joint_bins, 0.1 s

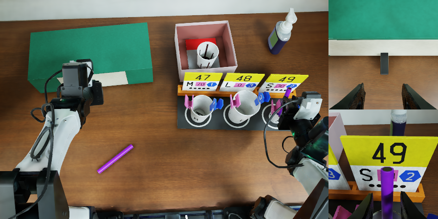R joints -33 77 19 35 -29 -12, 335 -370 123, 94 -3 -34, -3 -100 1, 25. L joints -2 90 55 -19 -4 -4, 403 247 113, 60 5 -80, 9 -100 0, 36. Camera 26 38 897, 35 -2 -93, -4 -100 1

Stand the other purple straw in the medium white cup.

127 117 131 117 127 127 68 128 128 128 128 128 128 95
